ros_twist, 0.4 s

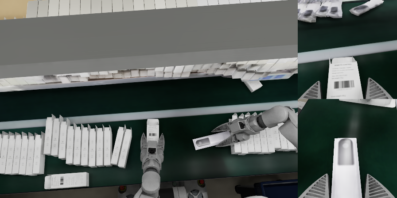R 320 -274 33, -8 61 -79, 99 13 0, 63. L 354 37 36, 76 -8 -64, -11 -99 0, 80. Camera 77 57 1313, 35 -1 -94, -7 -100 -2

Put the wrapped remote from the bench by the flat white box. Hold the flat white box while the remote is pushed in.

right_twist: {linear: {x: 0.001, y: 0.000, z: -0.017}, angular: {x: 0.00, y: 0.00, z: 0.00}}
right_gripper: {position: 0.063}
left_twist: {linear: {x: 0.010, y: 0.000, z: -0.021}, angular: {x: 0.00, y: 0.00, z: 0.00}}
left_gripper: {position: 0.082}
